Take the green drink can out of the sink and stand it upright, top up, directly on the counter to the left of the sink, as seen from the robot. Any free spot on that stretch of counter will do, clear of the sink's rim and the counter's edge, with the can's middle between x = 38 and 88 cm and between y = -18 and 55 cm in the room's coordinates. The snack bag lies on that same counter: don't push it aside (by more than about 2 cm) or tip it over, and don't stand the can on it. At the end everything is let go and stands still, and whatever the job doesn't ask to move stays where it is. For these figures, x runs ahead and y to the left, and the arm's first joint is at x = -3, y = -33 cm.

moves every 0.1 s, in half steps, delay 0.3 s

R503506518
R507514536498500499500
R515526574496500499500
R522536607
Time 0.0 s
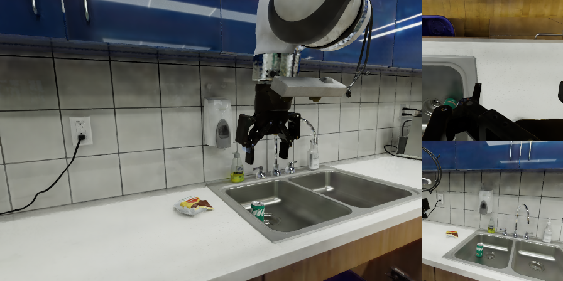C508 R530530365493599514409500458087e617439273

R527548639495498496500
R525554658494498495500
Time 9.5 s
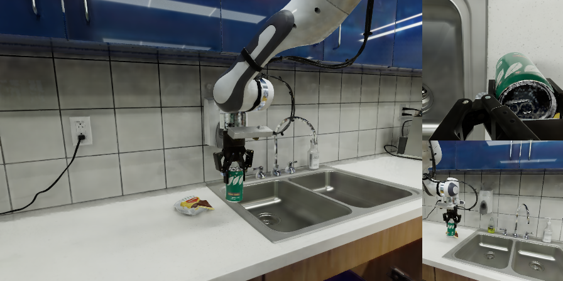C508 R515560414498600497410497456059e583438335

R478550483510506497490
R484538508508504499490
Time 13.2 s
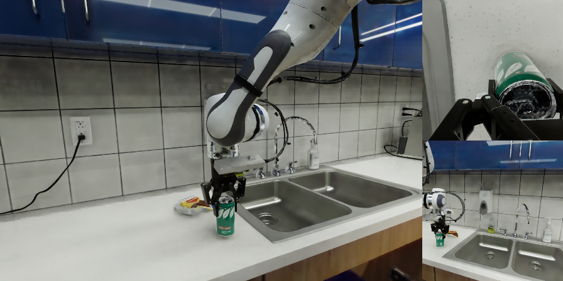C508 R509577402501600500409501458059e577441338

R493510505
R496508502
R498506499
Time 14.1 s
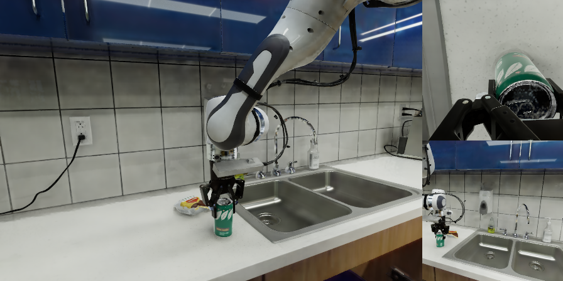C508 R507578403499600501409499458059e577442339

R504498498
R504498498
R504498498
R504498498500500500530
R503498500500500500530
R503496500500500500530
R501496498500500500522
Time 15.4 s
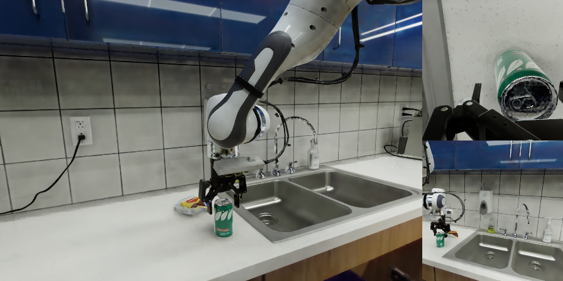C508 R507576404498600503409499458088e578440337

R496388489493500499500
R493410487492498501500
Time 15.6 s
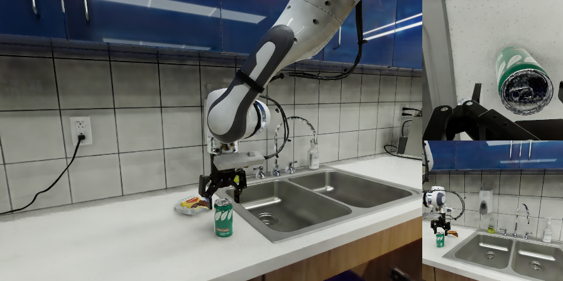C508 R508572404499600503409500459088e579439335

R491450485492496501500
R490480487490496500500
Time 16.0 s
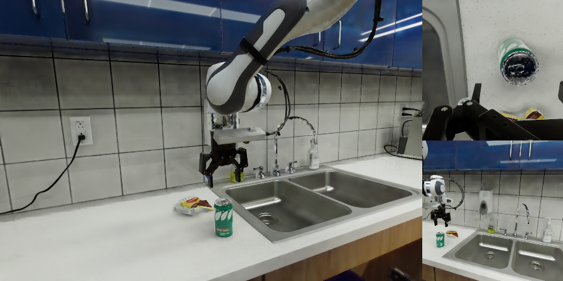C508 R509556404499600505408502460088e584435327

R487504487490496500500
R487504487490496500500
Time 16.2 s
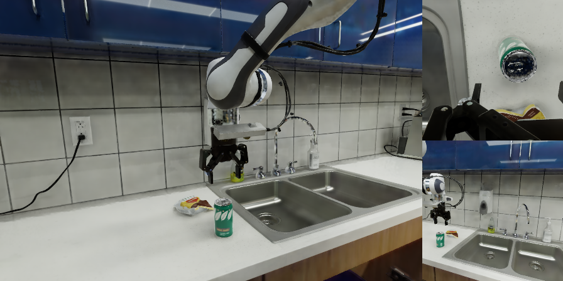C508 R509554404499600506408502460088e585435326

R488502493492498501500
R490502500493498502500
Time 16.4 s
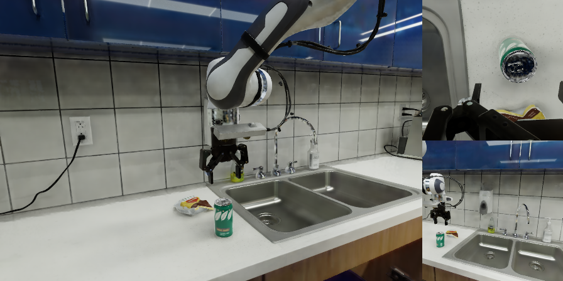C508 R509554404500600505408502460088e585435326

R493502505
R497504507
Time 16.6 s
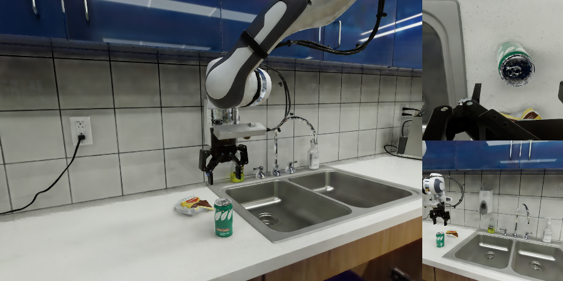C508 R508554402500600503409501459088e585435326

R498504506
hold
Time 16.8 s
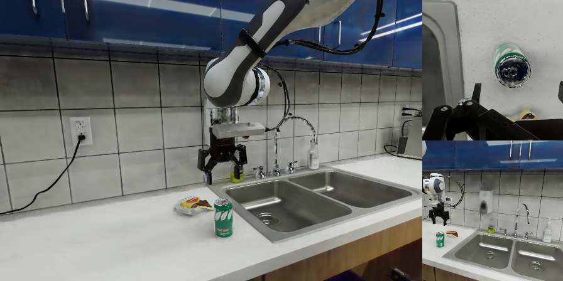C508 R508554402499600502409500459088e584435326

hold
hold
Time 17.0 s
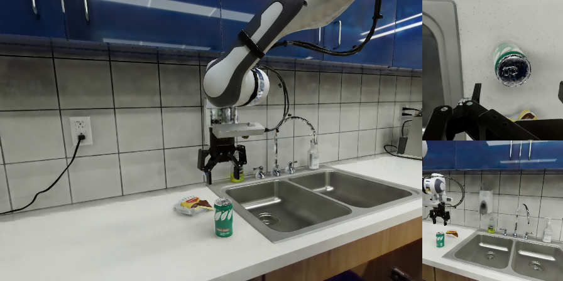C508 R508554403499600501409499458088e584435327

R501496498
R501496498
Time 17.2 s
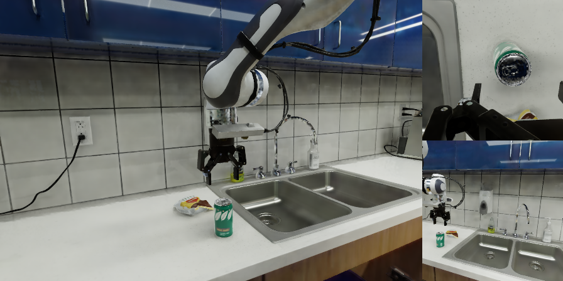C508 R507555403499600500409499458088e584436328

R501498498
R502498497
R502498497
R502498497
R502498497
R502498497
R502498497
R502498497
R502498497
R502500497
R502500497
R502502497
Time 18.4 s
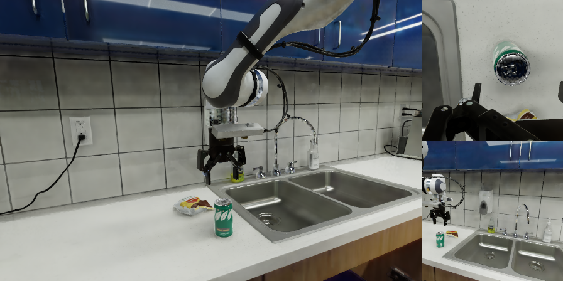C508 R507554403499600501409499458088e584436328

hold
hold
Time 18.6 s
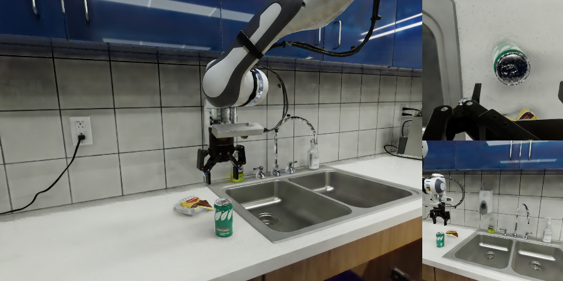C508 R507554403499600501409499458088e584435327

hold
hold
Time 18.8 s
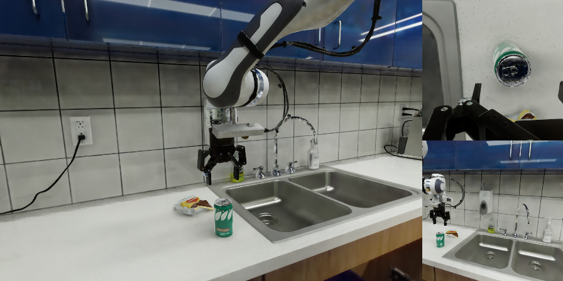C508 R508554403499600501409499458088e584435327

done
